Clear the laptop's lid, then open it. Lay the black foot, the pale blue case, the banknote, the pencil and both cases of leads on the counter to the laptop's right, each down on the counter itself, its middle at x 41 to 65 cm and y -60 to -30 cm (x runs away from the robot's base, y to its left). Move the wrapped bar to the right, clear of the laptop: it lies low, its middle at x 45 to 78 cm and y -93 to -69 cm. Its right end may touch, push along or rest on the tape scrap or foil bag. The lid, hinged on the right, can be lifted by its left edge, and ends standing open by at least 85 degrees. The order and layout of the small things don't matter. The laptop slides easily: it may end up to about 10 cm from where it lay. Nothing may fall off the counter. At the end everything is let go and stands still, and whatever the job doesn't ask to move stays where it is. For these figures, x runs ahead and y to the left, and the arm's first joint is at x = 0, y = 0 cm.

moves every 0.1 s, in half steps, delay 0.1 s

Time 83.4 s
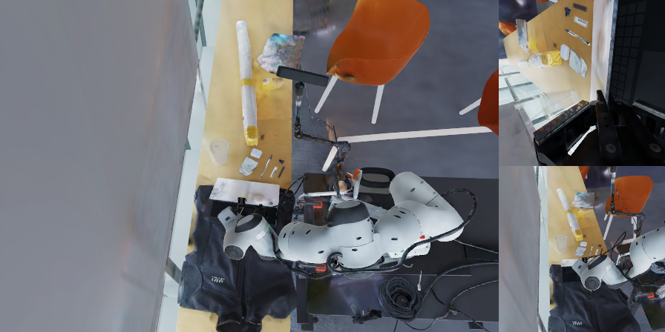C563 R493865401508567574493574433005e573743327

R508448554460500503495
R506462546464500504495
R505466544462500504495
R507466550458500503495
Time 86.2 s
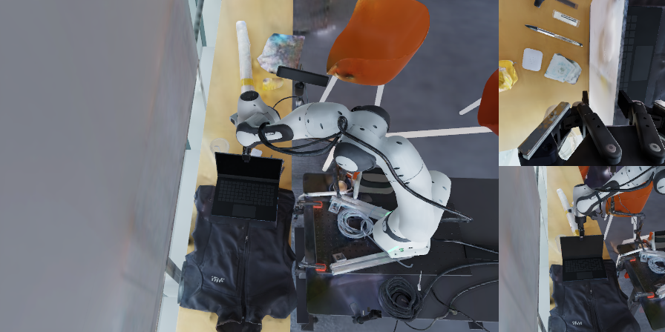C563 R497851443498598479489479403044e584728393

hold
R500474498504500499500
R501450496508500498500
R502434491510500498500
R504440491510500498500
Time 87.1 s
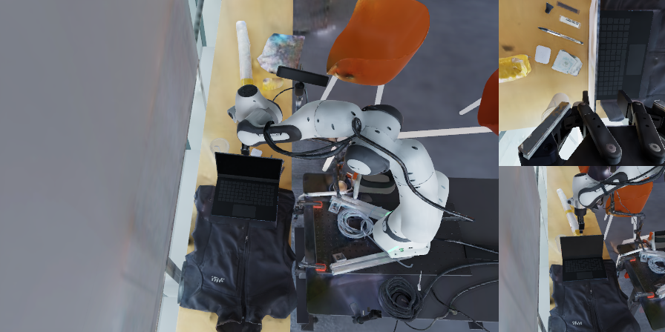C563 R497831441499599489489489401044e588719386

R503510503
R498504502
R498500500
hold
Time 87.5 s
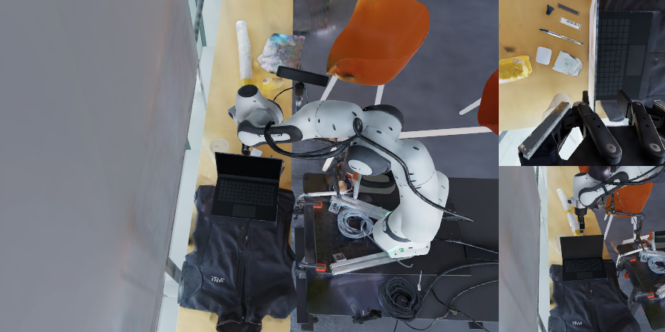C563 R497832441499599489489489401044e588718386

hold
hold
hold
hold
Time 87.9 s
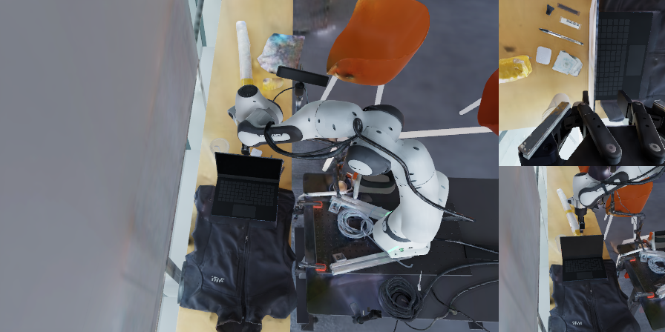C563 R497832441499599489489489401044e588718386

hold
hold
hold
hold
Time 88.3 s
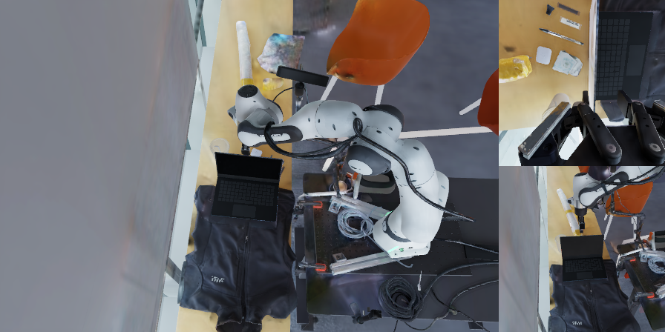C563 R497832441499599489489489401044e588718386

hold
hold
hold
hold
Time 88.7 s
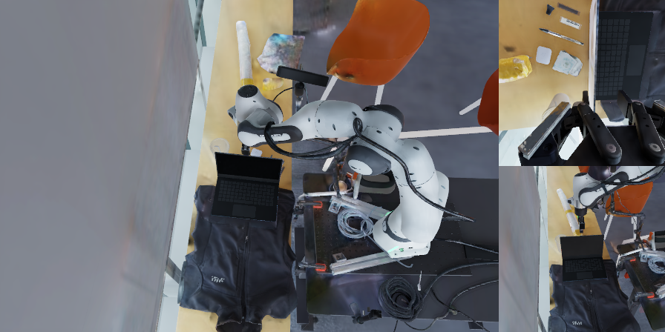C563 R497832441499599489489489401044e588718386

done
